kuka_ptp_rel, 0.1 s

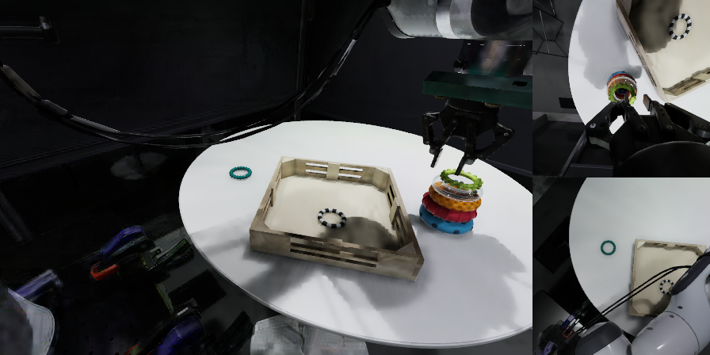R joints -15 50 -5 -69 3 118 -21, 724 -239 126, 0 0 -100, -4 100 0, 38. Camera 169 -328 361, 57 64 -52, 75 -66 0

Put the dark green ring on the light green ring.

PTP_REL {A1 1.01, A2 -2.26, A3 0.04, A4 -3.82, A5 -0.14, A6 1.48, A7 0.92}
GRIP(38.3)
